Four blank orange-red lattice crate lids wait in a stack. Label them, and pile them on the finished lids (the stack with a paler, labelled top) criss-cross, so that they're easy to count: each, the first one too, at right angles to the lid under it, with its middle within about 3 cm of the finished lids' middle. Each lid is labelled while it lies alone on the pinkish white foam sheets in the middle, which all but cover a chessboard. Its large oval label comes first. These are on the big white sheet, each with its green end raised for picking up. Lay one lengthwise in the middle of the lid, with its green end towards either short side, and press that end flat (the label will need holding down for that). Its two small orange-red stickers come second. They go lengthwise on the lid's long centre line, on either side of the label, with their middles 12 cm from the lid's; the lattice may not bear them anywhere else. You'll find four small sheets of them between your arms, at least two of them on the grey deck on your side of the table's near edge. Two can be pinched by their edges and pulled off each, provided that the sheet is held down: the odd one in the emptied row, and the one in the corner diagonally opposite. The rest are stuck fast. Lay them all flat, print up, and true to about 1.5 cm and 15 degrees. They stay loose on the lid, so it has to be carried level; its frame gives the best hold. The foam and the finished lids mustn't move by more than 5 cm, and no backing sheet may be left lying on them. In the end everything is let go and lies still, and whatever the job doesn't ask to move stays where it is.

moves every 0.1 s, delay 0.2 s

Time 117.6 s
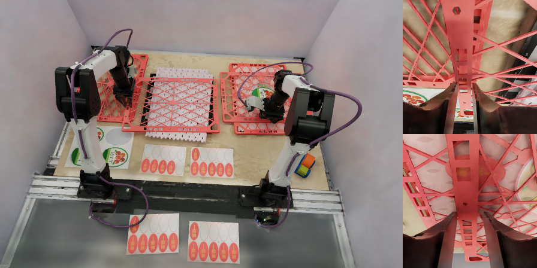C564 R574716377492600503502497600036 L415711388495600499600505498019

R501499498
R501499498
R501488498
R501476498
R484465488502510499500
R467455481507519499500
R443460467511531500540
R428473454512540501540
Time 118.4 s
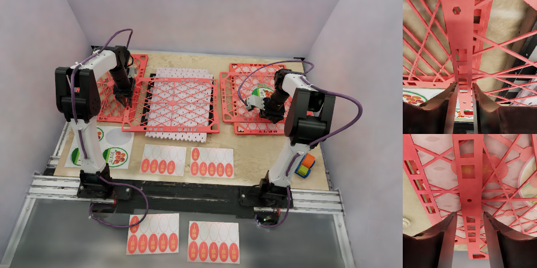C564 R571711375492600504508496600036 L415711388495600499600505498019

R423488448512548504540
R424496453513554505513
R425494459516558508508
R425491463519560510500
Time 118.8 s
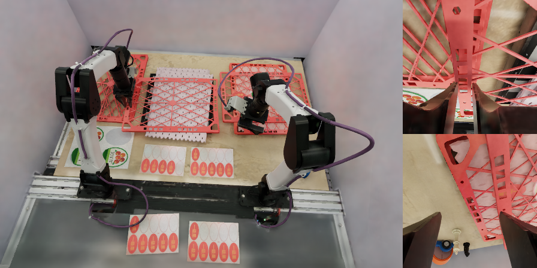C564 R547705358495599514537489592087 L415711388495600499600505498019

R422490463521561513500
R419490463522563516500
R414492466522564519500
R410493468524565522500
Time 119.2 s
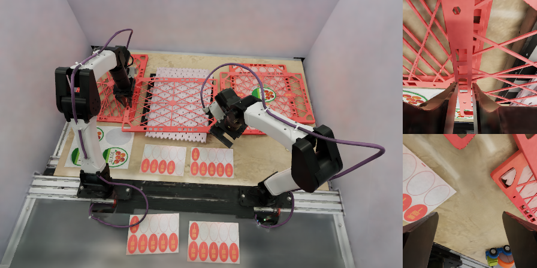C564 R524703345499596528572481567087 L415711388495600499600505498019

R404499489524564525500
R397503509526563528500
R413515525523553525500
R433524536521542522500
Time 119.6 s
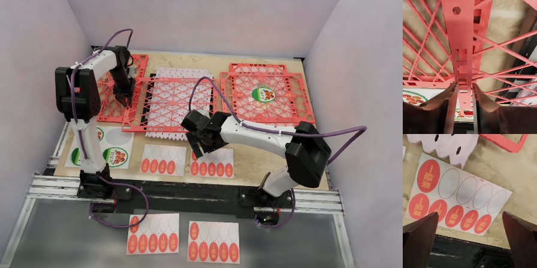C564 R501704336504591541595484526087 L415711388495600499600505498019

R464520532516528516500
R478510526513517512500
R484498526511510510500
R489495528509506507500
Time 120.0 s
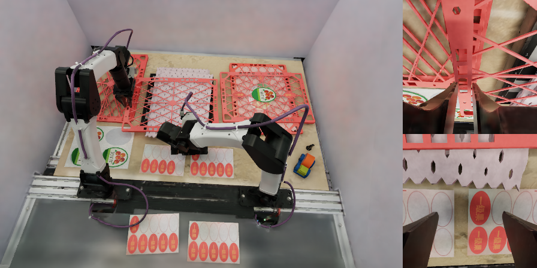C564 R488714340508586550600494494087 L415711388495600499600505498019

R495496529507503504500
R497497529507501502500
R497497527506497501500
R496497525505495500500
